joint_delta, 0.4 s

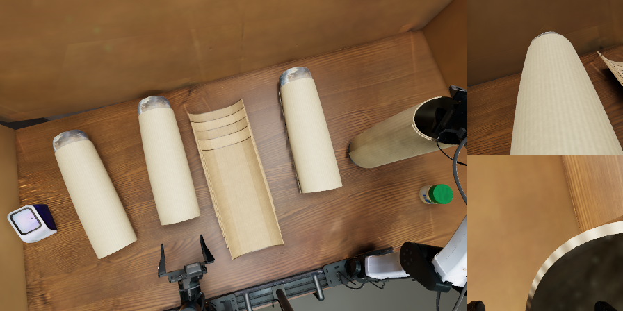R joints -26 106 144 -81 -1 88, 395 -436 427, 68 -32 -66, -61 27 -75, 50. L joints 5 0 0 -4 8 18, 241 242 186, 100 -6 -5, -7 -96 -27, 103. Camera 313 70 1034, 15 -4 -99, -28 -96 0

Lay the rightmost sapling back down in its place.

R499469492516493499501
